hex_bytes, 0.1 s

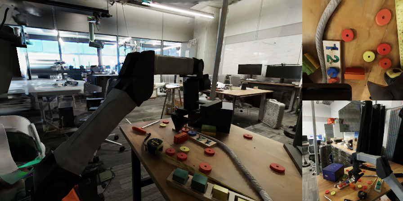R 138 243 587, 10 100 0, -80 8 -60, 74. Camera 316, 0 22 98, 100 -1 0

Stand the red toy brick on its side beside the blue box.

8027FF7FC800800800000
